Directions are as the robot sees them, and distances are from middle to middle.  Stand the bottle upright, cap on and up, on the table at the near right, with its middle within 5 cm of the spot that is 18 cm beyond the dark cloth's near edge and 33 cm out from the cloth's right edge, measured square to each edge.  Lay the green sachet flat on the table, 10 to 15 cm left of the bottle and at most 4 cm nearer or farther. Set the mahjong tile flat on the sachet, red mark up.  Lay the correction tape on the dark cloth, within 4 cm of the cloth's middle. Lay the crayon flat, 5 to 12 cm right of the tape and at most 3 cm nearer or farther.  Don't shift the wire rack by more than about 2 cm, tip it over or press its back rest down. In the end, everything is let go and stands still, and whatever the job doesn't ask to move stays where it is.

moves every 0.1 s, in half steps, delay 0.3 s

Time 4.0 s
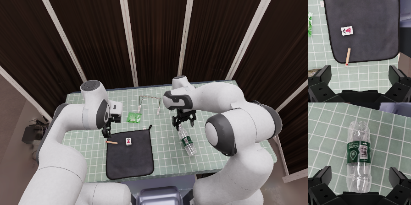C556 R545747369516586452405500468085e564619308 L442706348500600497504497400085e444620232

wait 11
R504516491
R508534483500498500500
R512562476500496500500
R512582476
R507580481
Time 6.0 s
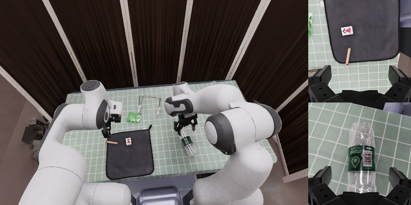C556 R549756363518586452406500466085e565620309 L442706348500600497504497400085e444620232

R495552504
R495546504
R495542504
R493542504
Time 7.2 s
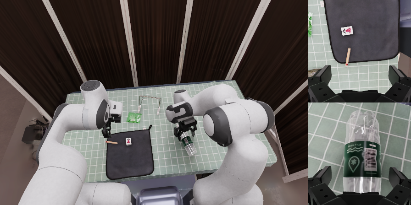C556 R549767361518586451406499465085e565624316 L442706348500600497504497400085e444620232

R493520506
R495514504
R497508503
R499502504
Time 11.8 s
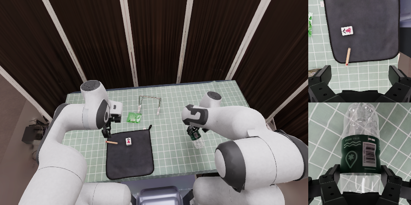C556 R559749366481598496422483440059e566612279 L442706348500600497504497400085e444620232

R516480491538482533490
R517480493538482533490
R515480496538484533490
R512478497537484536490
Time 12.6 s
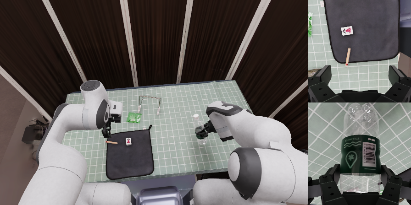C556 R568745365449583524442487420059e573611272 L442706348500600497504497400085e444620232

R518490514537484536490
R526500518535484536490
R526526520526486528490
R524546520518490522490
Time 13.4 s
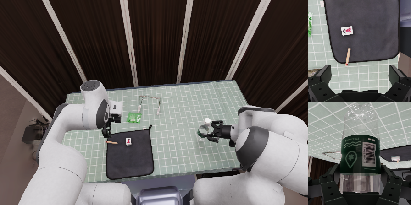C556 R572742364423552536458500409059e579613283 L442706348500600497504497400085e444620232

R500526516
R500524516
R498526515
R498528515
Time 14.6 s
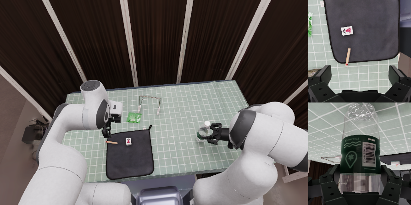C556 R573750365421551535459500409059e580616298 L442706348500600497504497400085e444620232

R502502499
R502504499
R501504498
R501508498
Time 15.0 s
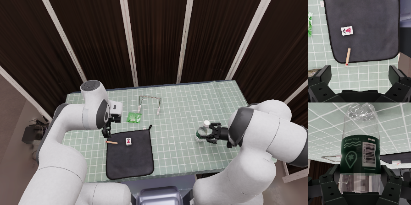C556 R572751366421550535459500409059e580617300 L442706348500600497504497400085e444620232

R501512498
R501516498
R501520498
R501520498
R501520498
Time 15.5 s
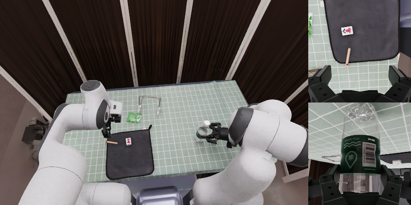C556 R572751367421549536459500409059e580617300 L442706348500600497504497400085e444620232

R501520498
R501520498
R501520498
R501520498
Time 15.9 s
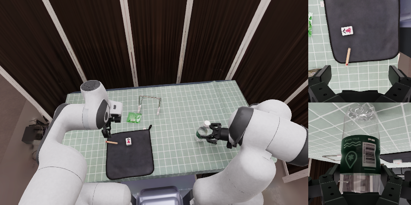C556 R573751367420548536459500409059e581617301 L442706348500600497504497400085e444620232

R501520498
R501520498
R501520498498498494525
R501520498498498494525
R501520498498498494525
R501518498497500497519
R502510499498500499506
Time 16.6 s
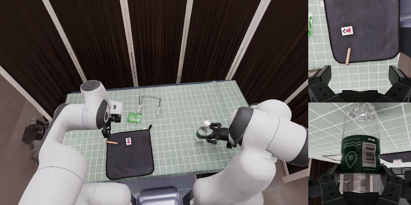C556 R572752367420548536459500409066e581618301 L442706348500600497504497400085e444620232

hold
R501492504
R499488504
R498490501
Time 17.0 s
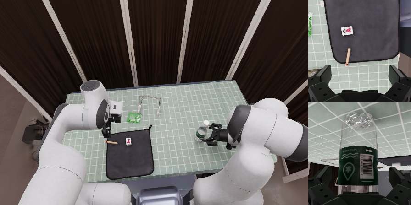C556 R573755366421550535459499409085e581619304 L442706348500600497504497400085e444620232

R496490499
R496490499
R496490499
R514480490 L503508510
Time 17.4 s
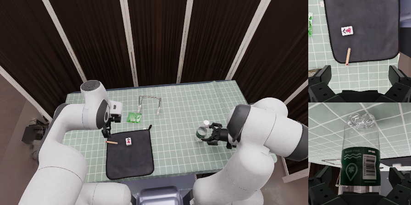C556 R573755366421550535459500409085e581618303 L442706348500600497504497400085e444620232

R533468483 L505516519
R556454470 L509534539500504500500
R572444460 L513552556
R581434453 L519568569494506500500
R558446463 L517560555492506500500
R543454468 L521562563492508500500
R531464471497496503500 L522558573494508500500
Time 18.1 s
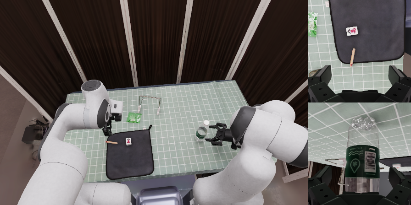C556 R582750364422551536458501409085e582617299 L443709354500600500503500400085e444618237

R529468469495494504500 L525562582496508499500
R524472473495494504500 L520550567494508500500
R516478477495496505500 L521556569494508500500
R509482479495496505500 L522558575494508500500
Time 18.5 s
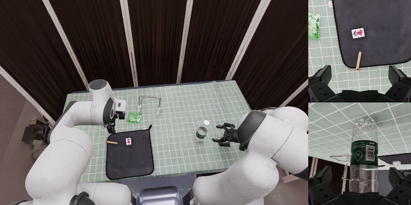C556 R588746361423551538457503410085e584615293 L445717361499600499501499400085e444614249

R503486481495496505500 L525564582496508499500
R503488481495494504500 L520554567496508499500
R503488481495496504500 L521560571494508500500
R504490484 L521562575496510499500
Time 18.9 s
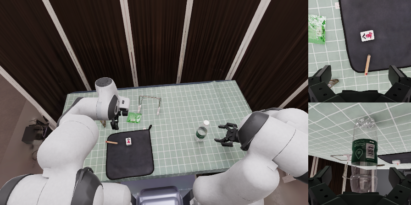C556 R590744361423551538457502410085e584615292 L447724370499600498499498400085e444612262

R504490491 L523568583496510499500
R500494494 L518556568496508499500
L519560571496508499500
L521564575496510499500
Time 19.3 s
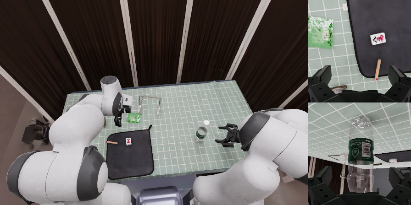C556 R591743358421550536458500409085e584615291 L449731378499600497496497400085e444612275

R498502499 L523568583496510499500
R498504499 L519558569496508501500
R498504499 L519562571496508501500
R498504499 L519566576498510501500
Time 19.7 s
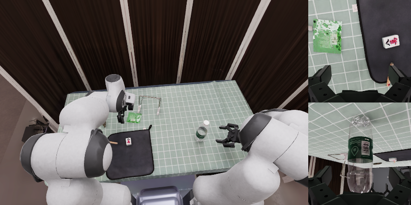C556 R591742358421550536458500409085e584615290 L451738387499600496494496400085e445614288

R498504499 L519572584498510501500
R498504499 L515560569498510501500
R498504499 L515566569497510503500
R498504499 L515568564499510502500
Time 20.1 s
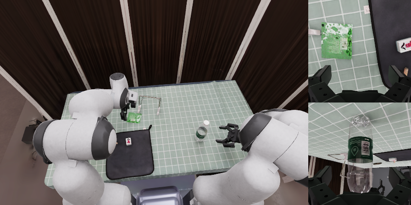C556 R591742358421550536458500409085e584615290 L453745396500600495492495400085e445618300

L515566562499510502500
L513564556499508502500
L509552547499508502500
L506548538499508502500
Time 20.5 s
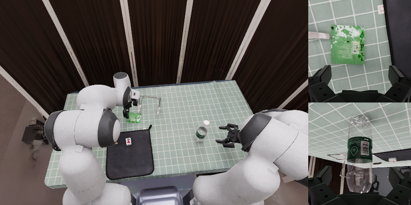C556 R590743358421550536458499409085e584615290 L455753403500600494490494401085e446622310

L504542528501506502500
L504540522501506502500
L503536518501506502500
L502536516501506502500
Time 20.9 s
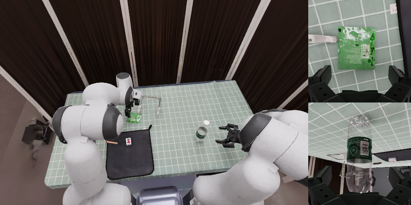C556 R590743358421550536458499409085e584615290 L456759407500600493489493401085e447627316

L503534518501506502500
L503534518501506502500
L503532518501506502500
L502526516501506502500
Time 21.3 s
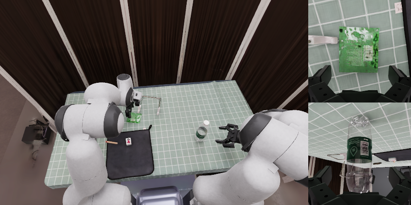C556 R590743358421550536458499409085e584615290 L456762408500600493489493401085e447628318

L502522514501506502500
L502518514501506502500
L502516514501506502500
L502516514501506502500
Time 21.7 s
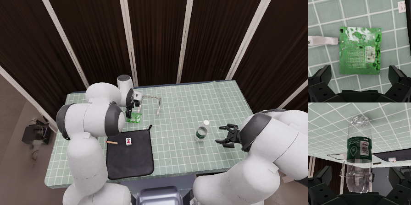C556 R590743358421550536459499409085e584615290 L456764409500600493489493401085e447629320

L501516512501506502500
L503514512501506502500
L502512508
L502506506
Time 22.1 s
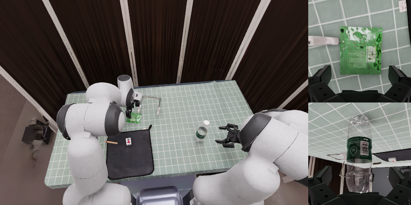C556 R590743358421550536459499409085e584615290 L456765409500600493488493401085e447630321

L501502502
hold
L499494498
L499494496
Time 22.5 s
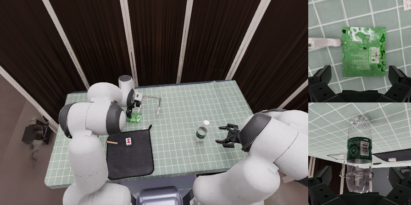C556 R590743358421550536459499409085e584615290 L457767410499600493486493401085e447631322

L499496496
L499496496
L499496496
L499496496
L499496496
L499496496
L499496496
L499496496
L499496496
L499496496
L499496496
L499496496
L499498496
L498498494
L498500494
L498500494
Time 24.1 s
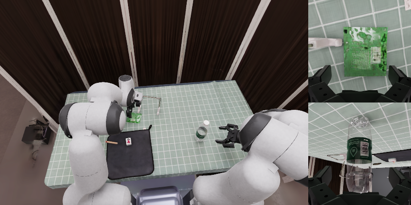C556 R590743358421550535459500409085e584615290 L457766411499600494486494401085e447631322

hold
hold
hold
hold
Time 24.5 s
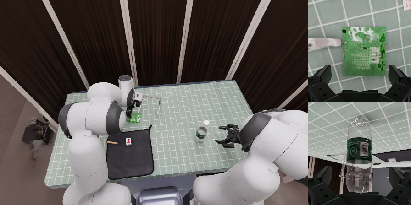C556 R590743358421551535459500409085e584615290 L457766410499600493486493401085e447631322

hold
L500506500
L500512500
L501516502
L502520501
L503524503
L504526505
L504530507
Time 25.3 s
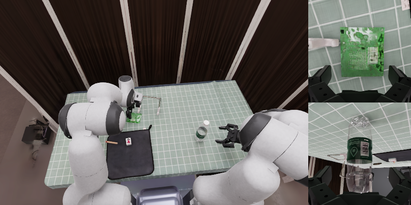C556 R590743358421550536459500409085e584615290 L456767409499600493486493401085e447631322

L505534509
L505536511
L506538513
L506542513
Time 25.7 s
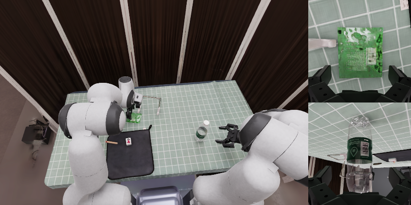C556 R590743358421550536459500409085e584615290 L456768408499600493486493401085e447631322

L506540513500498500500
L506542515
L506542515
L507540517
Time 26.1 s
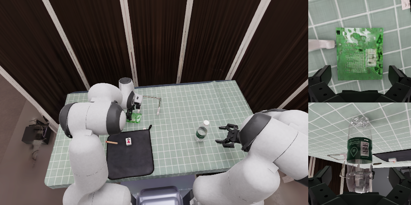C556 R590743358421550536459500409085e584615290 L456770408499600493486493401085e447632323

L507540517
L507540519
L507540519
L507534519
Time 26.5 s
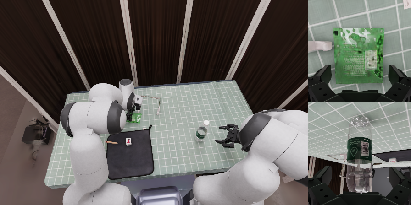C556 R590743358421550536458500409085e584615290 L457773407499600493486493401085e447633324

L507530519
L505526519
L506522521
L506522521
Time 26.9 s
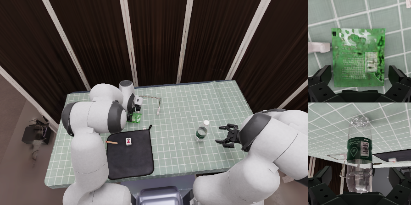C556 R590743358421550536458500409085e584615290 L457775407499600493486492401085e447634325

L505522519
L504518515
L503512512
L502502506
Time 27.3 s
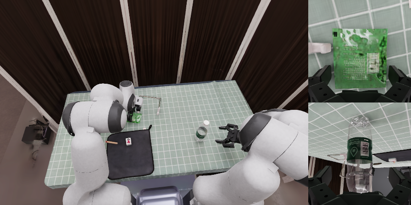C556 R590743358421550536458500409085e584615290 L457776408499600493486493401085e447635326

L500500500
L500500500
hold
hold
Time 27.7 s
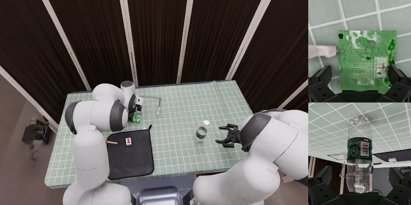C556 R590743358421550536458500409085e584615290 L458778410499600493487493401085e448637328

L498502492
L496502486
L495502481
L495502474
L494502471
L492502465
L493500460
L493500458500500500500
L492500456
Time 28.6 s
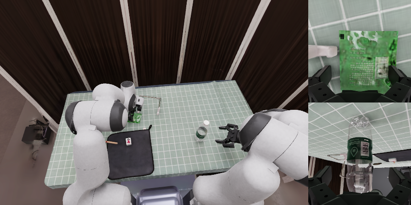C556 R590743358421550536459500409085e584615290 L458779410499600494487494401085e448637328

L492500455500500500500
L491500453502500499500
L491502451
L490502449
